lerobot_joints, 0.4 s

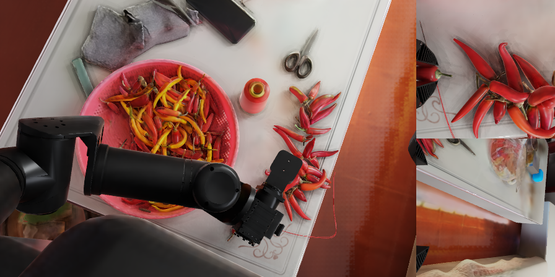R joints 10 -9 -17 -115 9 46 40, 465 -344 198, 77 22 -59, 26 -97 -2, 94. L joints -29 11 -83 -85 112 24 72, 189 -99 30, -3 -12 -99, -18 -98 12, 20. Camera 155 2 967, 17 7 -98, 37 -93 0
{"right_j1.pos": 9.5, "right_j2.pos": -9.2, "right_j3.pos": -17.3, "right_j4.pos": -115.4, "right_j5.pos": 8.9, "right_j6.pos": 45.8, "right_j7.pos": 40.4, "right_grip.pos": 100, "left_j1.pos": -29.2, "left_j2.pos": 11.4, "left_j3.pos": -82.6, "left_j4.pos": -85.1, "left_j5.pos": 111.6, "left_j6.pos": 23.8, "left_j7.pos": 71.5, "left_grip.pos": 21}

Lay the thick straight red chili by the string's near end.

{"right_j1.pos": 9.5, "right_j2.pos": -9.2, "right_j3.pos": -17.3, "right_j4.pos": -115.4, "right_j5.pos": 8.9, "right_j6.pos": 45.8, "right_j7.pos": 40.4, "right_grip.pos": 100, "left_j1.pos": -29.2, "left_j2.pos": 10.9, "left_j3.pos": -83.1, "left_j4.pos": -83.1, "left_j5.pos": 110.9, "left_j6.pos": 23.9, "left_j7.pos": 70.0, "left_grip.pos": 37}
